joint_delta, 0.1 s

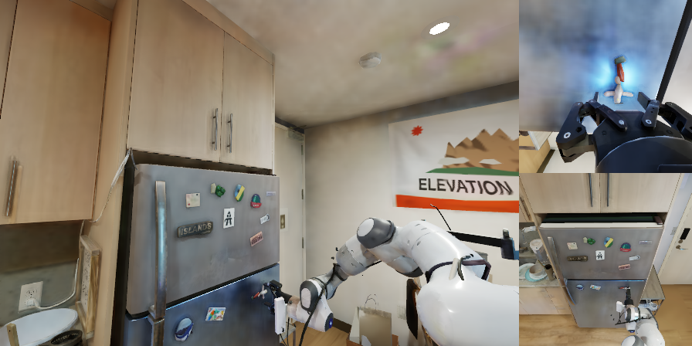R joints -54 70 38 -86 130 134 -98, 800 -236 214, 100 5 -1, 1 5 100, 87. Camera 19 541 709, 73 -68 10, -68 -73 1

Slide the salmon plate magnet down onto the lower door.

R421382547343545490436501
